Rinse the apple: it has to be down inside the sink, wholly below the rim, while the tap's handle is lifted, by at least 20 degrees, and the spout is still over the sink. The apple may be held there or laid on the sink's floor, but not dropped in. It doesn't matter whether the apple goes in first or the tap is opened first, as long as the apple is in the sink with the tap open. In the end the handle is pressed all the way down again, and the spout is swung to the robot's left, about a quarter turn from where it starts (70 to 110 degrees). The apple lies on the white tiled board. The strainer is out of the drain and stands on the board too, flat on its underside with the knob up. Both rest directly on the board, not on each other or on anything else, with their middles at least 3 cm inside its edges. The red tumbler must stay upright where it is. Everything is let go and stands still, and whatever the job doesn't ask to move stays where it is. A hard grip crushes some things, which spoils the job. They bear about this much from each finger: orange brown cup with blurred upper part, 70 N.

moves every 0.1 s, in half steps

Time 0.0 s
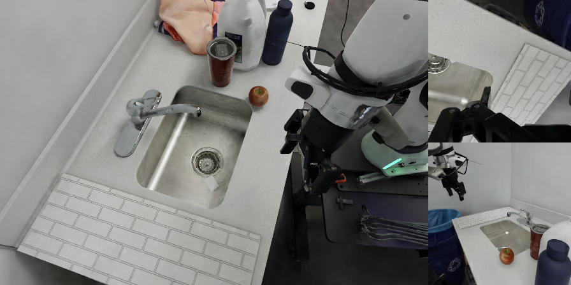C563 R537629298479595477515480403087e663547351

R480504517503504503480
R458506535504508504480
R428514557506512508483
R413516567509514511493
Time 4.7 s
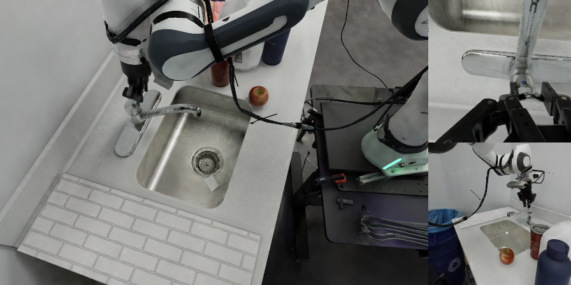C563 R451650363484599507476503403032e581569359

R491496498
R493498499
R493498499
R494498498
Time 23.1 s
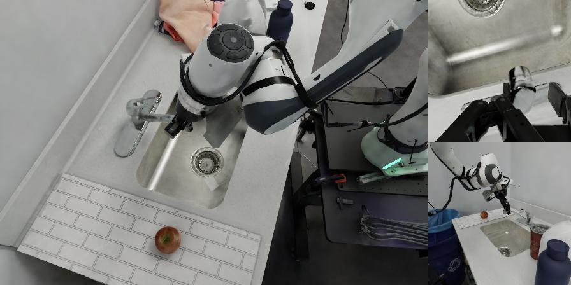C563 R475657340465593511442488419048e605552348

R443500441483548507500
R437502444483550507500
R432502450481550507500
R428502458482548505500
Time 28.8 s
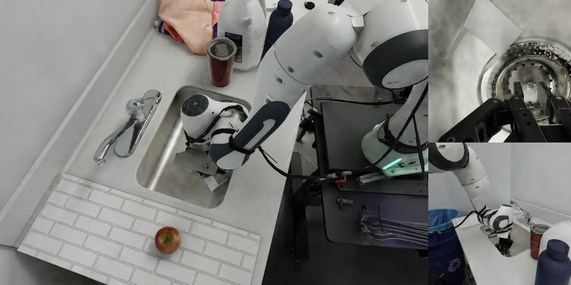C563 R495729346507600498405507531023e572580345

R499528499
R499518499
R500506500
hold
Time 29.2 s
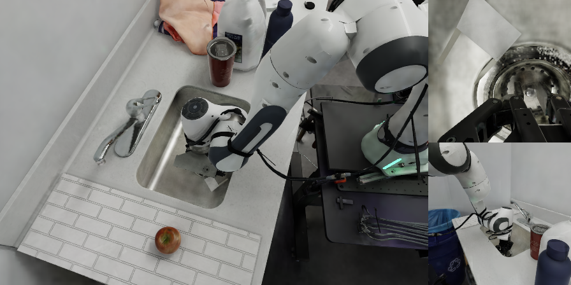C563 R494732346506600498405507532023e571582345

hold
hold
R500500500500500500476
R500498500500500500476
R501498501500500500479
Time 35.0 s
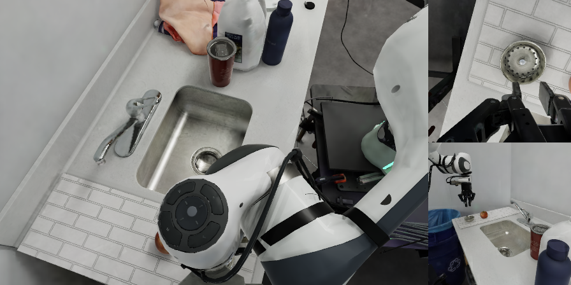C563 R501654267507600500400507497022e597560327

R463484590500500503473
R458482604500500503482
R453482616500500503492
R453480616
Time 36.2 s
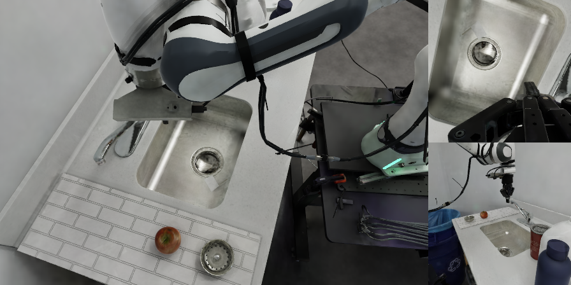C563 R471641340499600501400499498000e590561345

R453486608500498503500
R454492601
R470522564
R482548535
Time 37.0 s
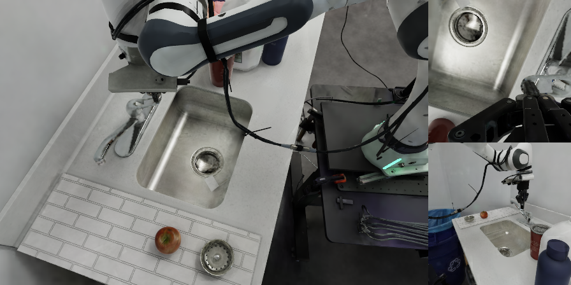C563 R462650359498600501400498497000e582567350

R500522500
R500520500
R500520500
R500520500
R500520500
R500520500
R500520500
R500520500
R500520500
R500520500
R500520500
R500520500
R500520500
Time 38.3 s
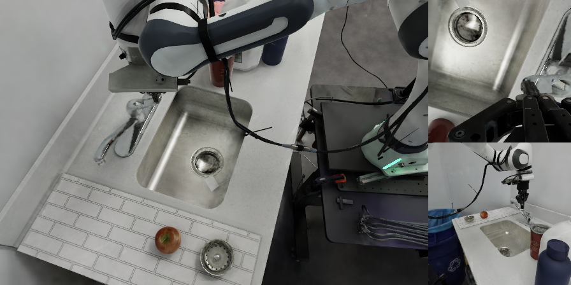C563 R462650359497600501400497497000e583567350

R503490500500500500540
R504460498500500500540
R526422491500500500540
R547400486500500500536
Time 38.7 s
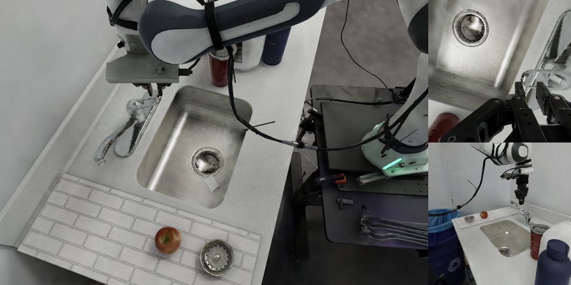C563 R465640358497600500400497497025e586564349

R550422486501500499527
R541452491501502499518
R518488497501502499509
R507498501
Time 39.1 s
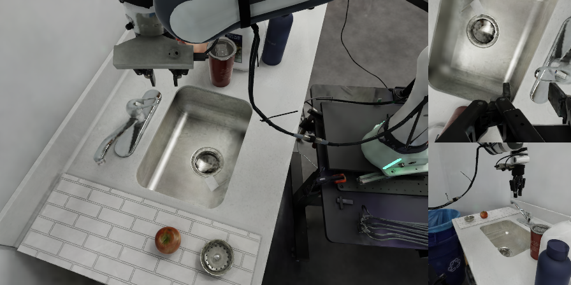C563 R472630356497600500400497497048e593558349

R500502503
hold
hold
hold
hold
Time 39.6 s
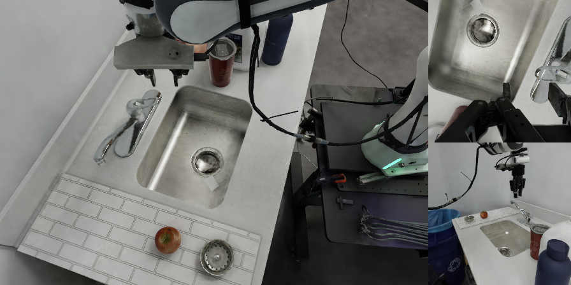C563 R472630356497600501400497497048e593558349

hold
hold
hold
hold
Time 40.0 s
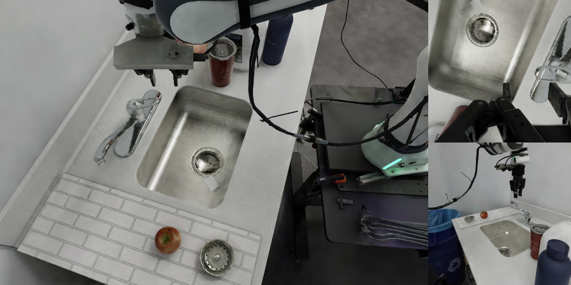C563 R472630356497600501400497497048e593558349

hold
hold
hold
hold
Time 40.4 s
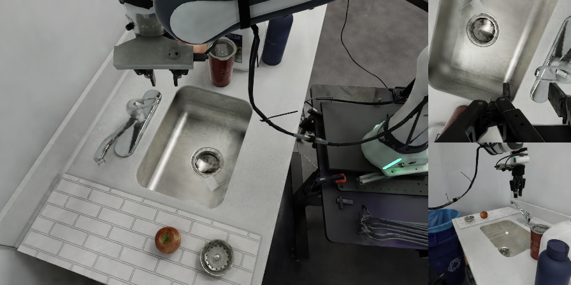C563 R472630356497600501400497497048e593558349

hold
hold
hold
hold
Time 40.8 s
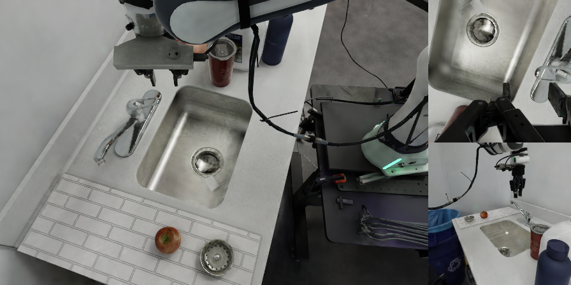C563 R472630356497600501400497497048e593558349

done
